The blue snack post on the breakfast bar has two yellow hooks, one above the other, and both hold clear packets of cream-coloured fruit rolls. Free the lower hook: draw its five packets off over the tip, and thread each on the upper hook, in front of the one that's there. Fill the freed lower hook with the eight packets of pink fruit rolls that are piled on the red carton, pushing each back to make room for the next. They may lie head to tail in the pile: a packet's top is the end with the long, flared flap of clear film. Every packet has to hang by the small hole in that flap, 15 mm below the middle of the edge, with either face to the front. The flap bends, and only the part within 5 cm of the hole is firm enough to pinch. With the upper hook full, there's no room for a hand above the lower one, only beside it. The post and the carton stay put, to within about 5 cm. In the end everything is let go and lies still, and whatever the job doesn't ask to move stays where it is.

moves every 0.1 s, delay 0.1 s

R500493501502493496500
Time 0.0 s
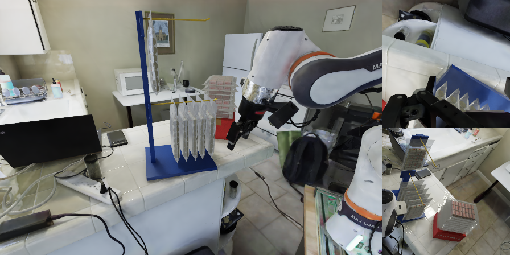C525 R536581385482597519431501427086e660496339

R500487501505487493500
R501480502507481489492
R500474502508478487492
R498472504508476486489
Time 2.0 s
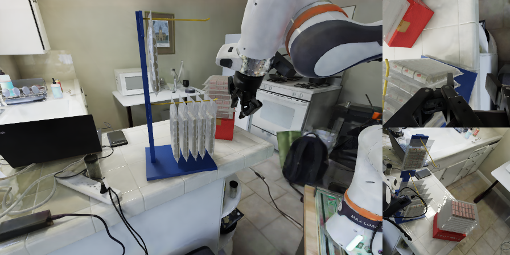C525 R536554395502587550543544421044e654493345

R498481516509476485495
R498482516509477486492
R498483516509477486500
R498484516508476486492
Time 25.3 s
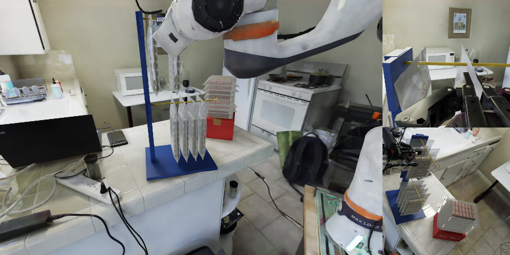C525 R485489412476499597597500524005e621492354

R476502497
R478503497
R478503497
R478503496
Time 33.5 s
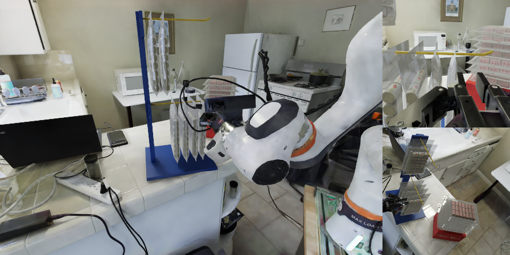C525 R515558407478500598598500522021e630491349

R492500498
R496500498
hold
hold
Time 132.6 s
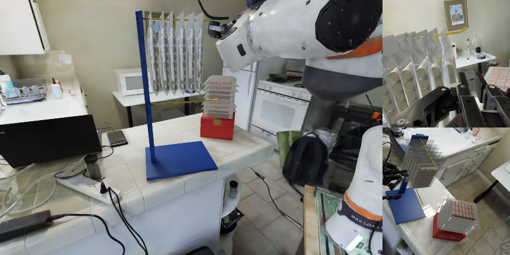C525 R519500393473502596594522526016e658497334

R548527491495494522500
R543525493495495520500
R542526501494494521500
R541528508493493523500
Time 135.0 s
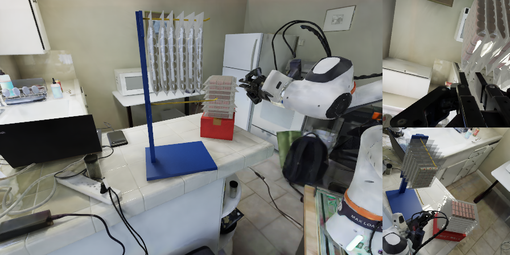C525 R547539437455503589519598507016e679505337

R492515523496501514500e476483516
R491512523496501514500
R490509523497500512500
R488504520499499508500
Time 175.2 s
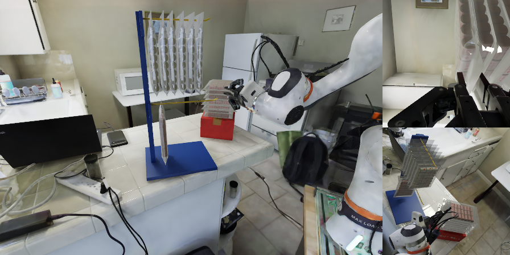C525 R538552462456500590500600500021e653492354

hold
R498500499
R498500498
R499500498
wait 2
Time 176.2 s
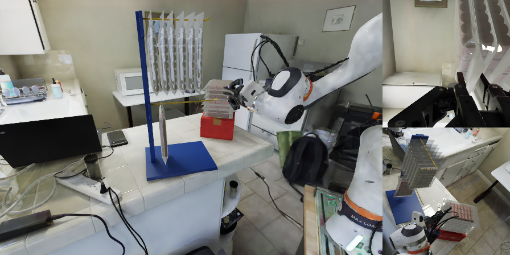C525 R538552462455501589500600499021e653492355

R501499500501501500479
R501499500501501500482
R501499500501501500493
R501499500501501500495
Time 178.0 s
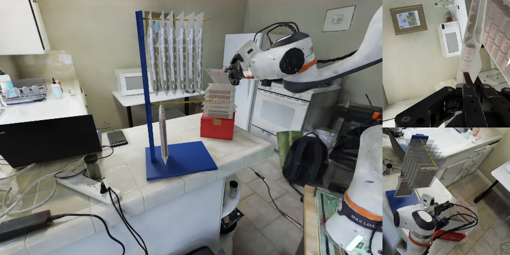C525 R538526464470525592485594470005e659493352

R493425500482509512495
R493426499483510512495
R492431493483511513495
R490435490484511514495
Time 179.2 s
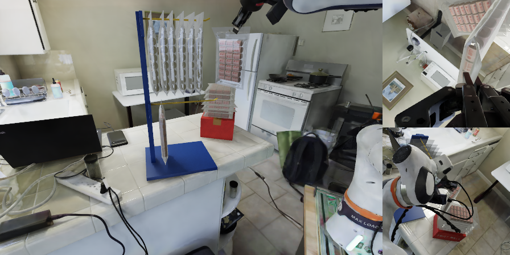C525 R540494442488561578438557446005e655492352

R510497466493512514495e507503486
R517502468493512515495
R523506471493512516495
R526515476494512516495
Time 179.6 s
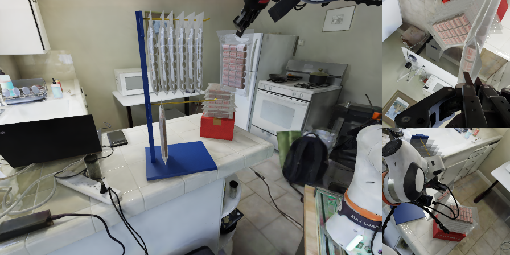C525 R541498430490568572427544448005e657493349

R528522480495511516495
R528528482495510516495
R523521488497508513495
R515524493498507513495
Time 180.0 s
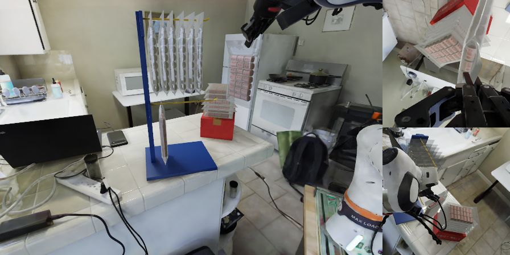C525 R548506424490573568418533452005e663495347

R508527496499507514495
R503534498498508516495
R501526501499506514495
R497527504499507513495
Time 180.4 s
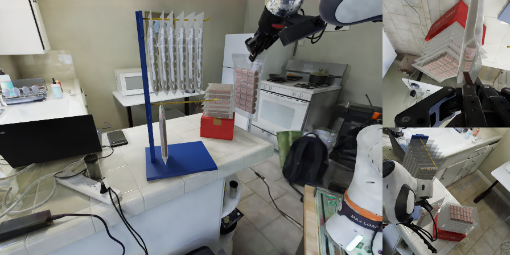C525 R551519420489576564412523458005e669498345

R493527507499507513495
R489531509499508513495
R490524509500506511495
R486524511500507511495
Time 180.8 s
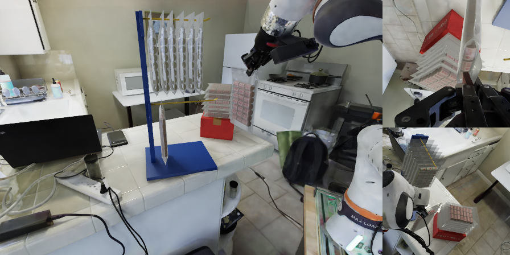C525 R549531420488577563408516464005e670498344

R481525512500507511495
R477529513500508511495
R479522513500506510495
R475522513501506509495
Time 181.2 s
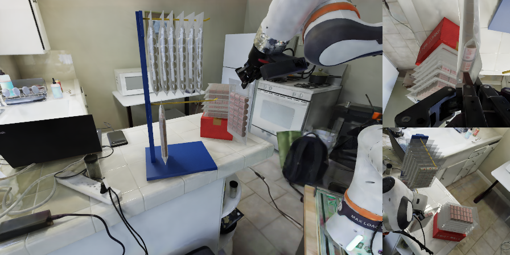C525 R546541421488578561406510469005e668498344

R473519513502505509495
R472518513502505509495
R473515513503505508495
R479507513504504507495e480495495
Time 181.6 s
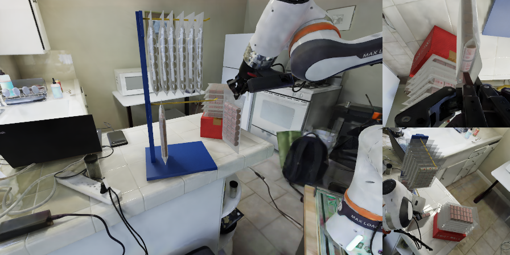C525 R540552422488580559404505474005e662495345

R479499512504502506495
R479493510505501506495
R479490509504501506495
R479488508504501506495
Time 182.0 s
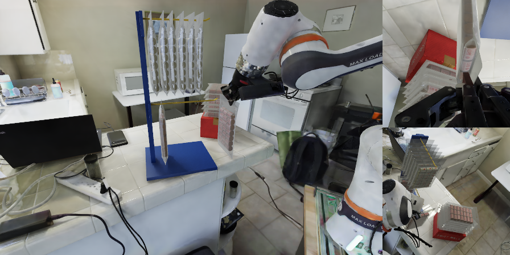C525 R536556422488580559403504475005e657494346

R479487509504501506495
R479486510504501506495
R479486511505501505495
R479485511505501505495
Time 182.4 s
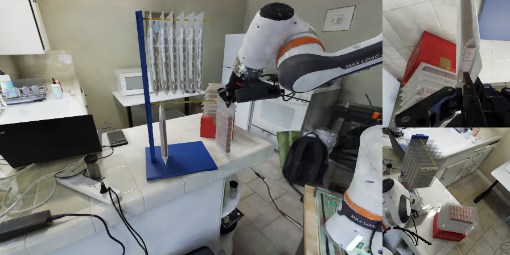C525 R533557421488580559403503476005e655493346

R481485511505501505495
R483484512504501505495
R486483512504501505495
R488482512504500505495
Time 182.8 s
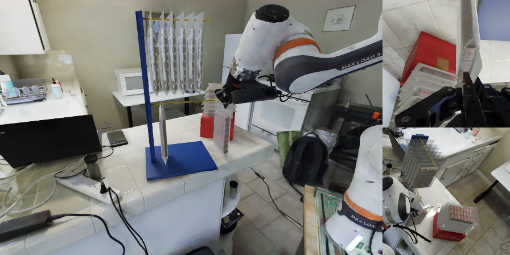C525 R532558421488579560403503476005e653493347

R489482512504500505495
R489483512504500505495
R491485510504501504495
R494491506503501503495
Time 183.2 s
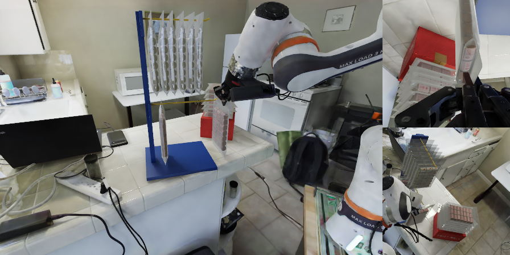C525 R530555423486578561403501476005e653493347

R496496502
R498500500
hold
hold
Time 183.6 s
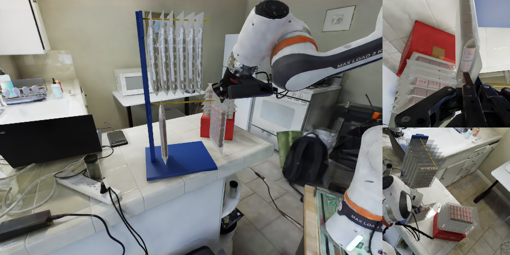C525 R528553424485576563403500477005e651492346

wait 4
R499500500
R498500499
R495500499
R492500498
R490500498
R489501498
R488502498
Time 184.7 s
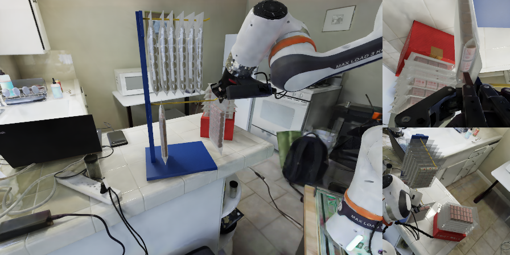C525 R527554423485576563403500477005e651492347

R488503498
R488503498
R488503498
R488503498
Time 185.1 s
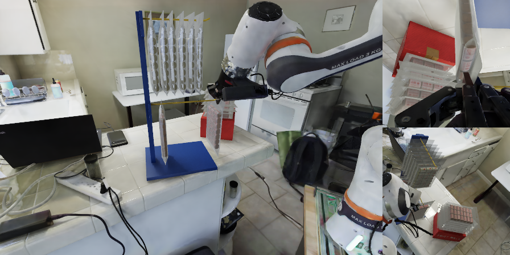C525 R524554422485576563403499477005e648492348

R491503499
R491502499
R491501499
R493500499
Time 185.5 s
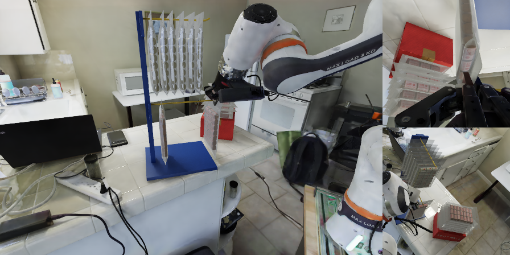C525 R521556422485576563403499477005e646491349

R495499499
R498499500
hold
hold
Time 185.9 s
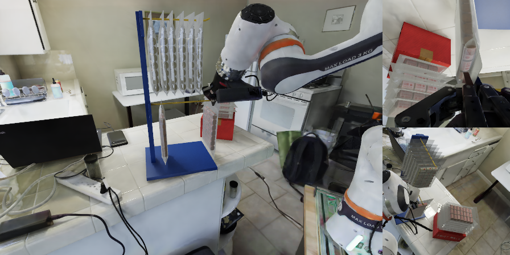C525 R520556422484576563403499477005e645491349

hold
hold
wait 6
R501500500500500499514
R501500500500500499511
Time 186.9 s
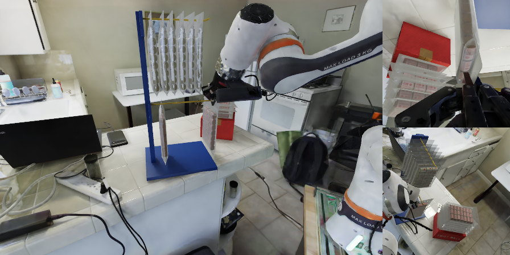C525 R520555422485576563403499477005e644491349

R501500500500500499510
R502503499
R502506499
R501506499
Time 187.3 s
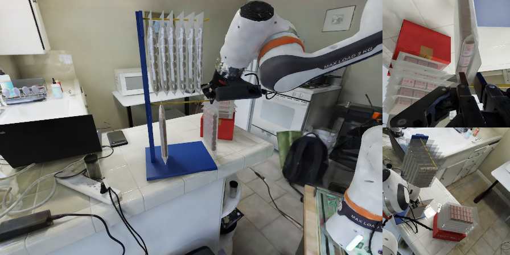C525 R520554422485576563403500477016e644491349

R501505499
R501504499
R501503499
R501502499
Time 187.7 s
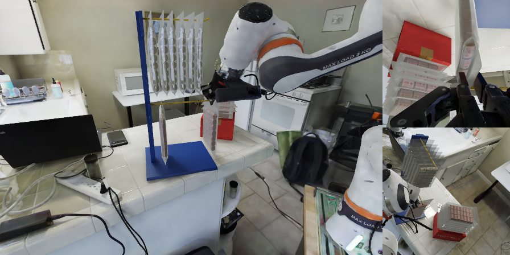C525 R520555422485576563403500477016e644491350

R501501499
R502501499
R502501499502499501500
R502501498505499502500
R501500498512499504500
R501499498517500506500
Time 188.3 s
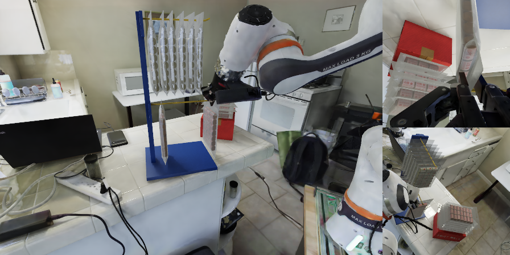C525 R520556422486575565403502477016e644491349

R501499498521500508500
R502499498523499509500
R502498498524499510500
R503498498524499510500
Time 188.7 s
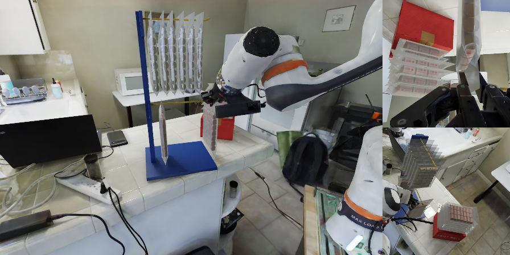C525 R519556422483556581403503477016e644492346

R503497498524499510500
R503497498524499510500
R504496499524499509500
R504495498524500509500
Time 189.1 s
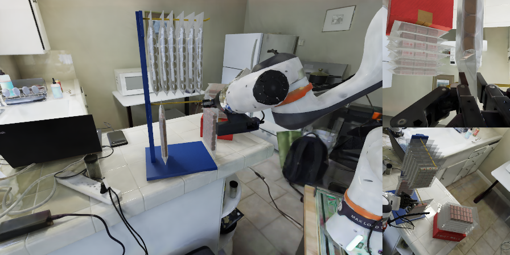C525 R519556421478532592403502476016e643492342

R503496498524500509500
R501497498523499509500
R498500499518499508500
R497501500513499506500
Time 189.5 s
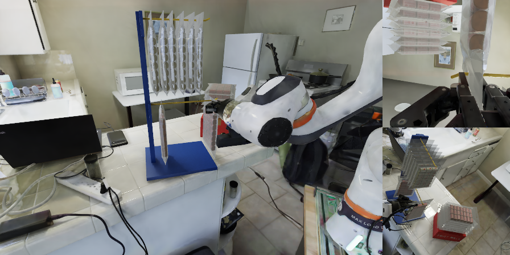C525 R521555420477507597403502477016e640492341

R496501501508499505500
R495500501504499504500
R496499501502499503484
R496499501501499502484
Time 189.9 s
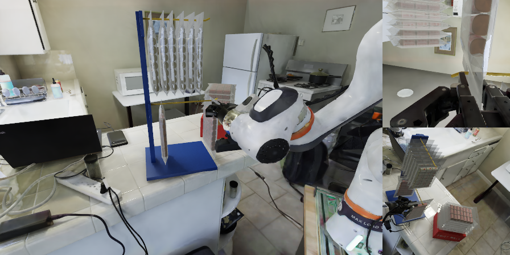C525 R521555420477501597403502477012e637492342

R496499500501499502487
R497499500501499502495
R497499500500499502495
R497499500500499502495
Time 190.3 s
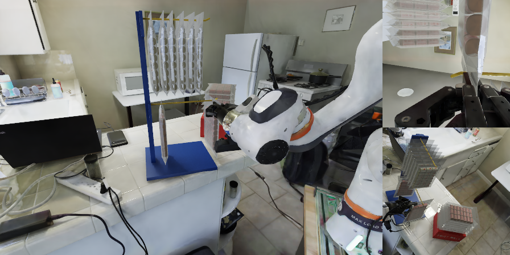C525 R521555420477500597403501477005e637492342

R498499500
R498498500
R499498500
hold
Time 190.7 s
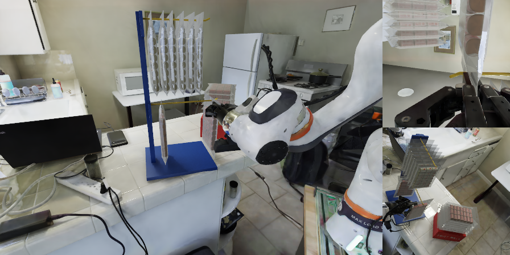C525 R521555420476500597403500476005e636492342

hold
hold
hold
hold
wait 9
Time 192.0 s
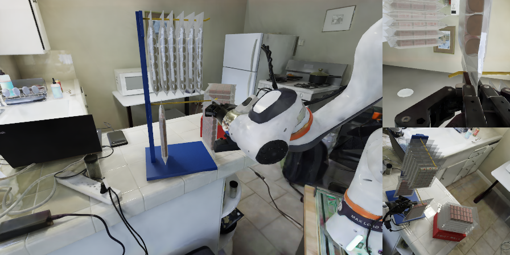C525 R520555420476500597403499476005e636492342

hold
R498499499
R495499498
R486500496
R477501494
R465502491
R456504490
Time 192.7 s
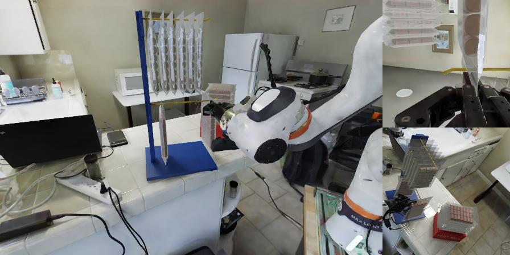C525 R516554419474500597403498474005e633492344

R450506490501502498495
R446506490501503497495
R457506493500503497495
R457507493500503497495
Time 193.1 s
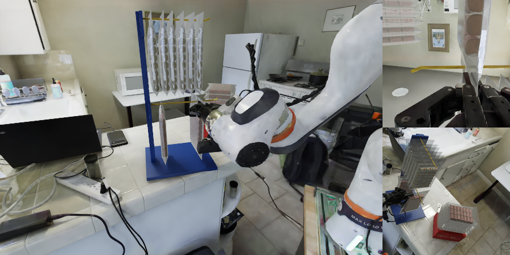C525 R503553415474499597404498474005e623492352

R457506491500503497495
R466506491500503497495
R462507488500503497495
R458507486501503497495
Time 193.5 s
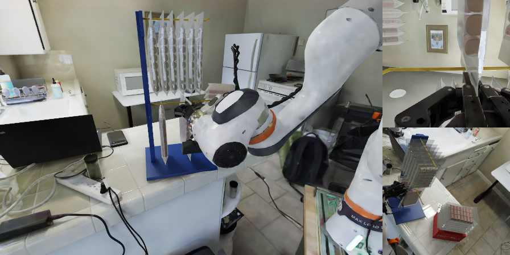C525 R494553415474500597403497474005e614494359

R458507485501502497495
R460507486501503497495
R469507489501503497495
R477508491501503497495
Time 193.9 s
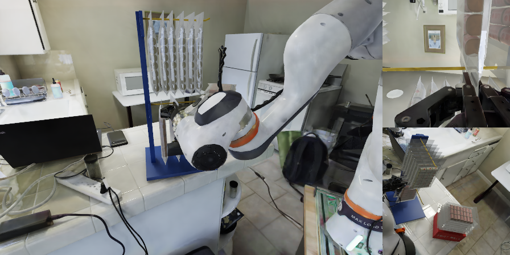C525 R482553412474500597403497474005e605498365

R487508492501503496495
R493508494501503496495
R497507495502502496495
R499507495502502496495
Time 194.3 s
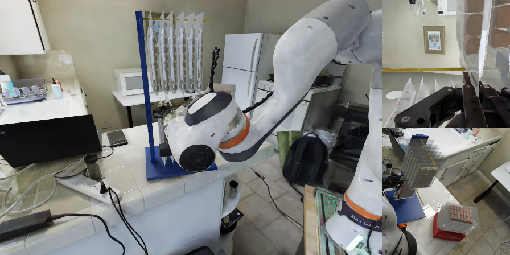C525 R479553411475501597403496475005e601500367

R500507495502502496514
R500507495502502496511
R499507495501502497510
R499510496
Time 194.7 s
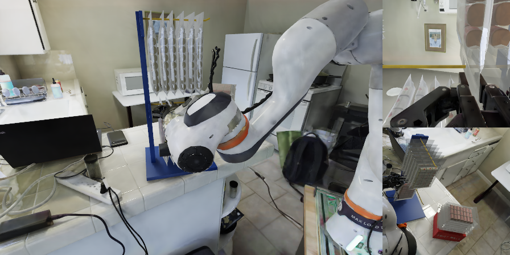C525 R479553411476499597403499476016e600500367

R499511498
R500508500
R501505501
hold
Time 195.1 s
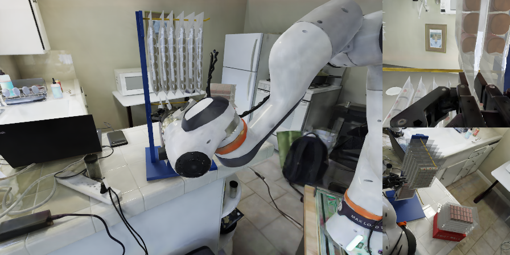C525 R478555410476500597403500476016e598501367

hold
R502499499
R503499494
R505500488
R508500475
R512499463
